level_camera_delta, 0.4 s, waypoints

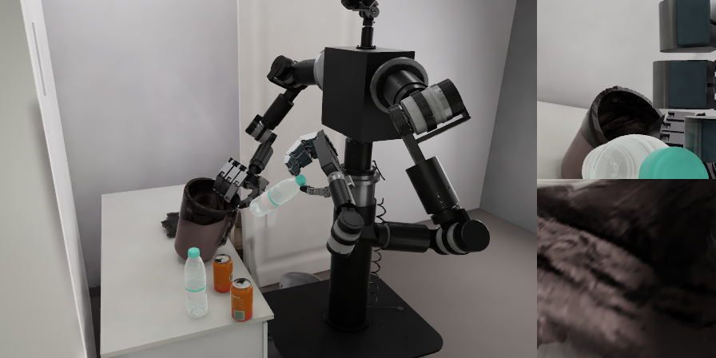R -127 627 1453, -46 79 -40, 67 61 42, 13, tips -114 -68 128, -102 -103 127, -66 -105 120, -46 -126 113. L 90 450 1223, -79 58 17, -44 -74 50, 19, tips -112 67 130, -106 109 127, -68 109 121, -46 127 114. Base. Camera 842, 0 34 94, 100 0 0

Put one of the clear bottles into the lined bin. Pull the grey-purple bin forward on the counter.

R559535468518499532498t500500500i500500500m499499500r500500500 L493515504499499500499t500499501i500500500m500500500r500500500 B500500500
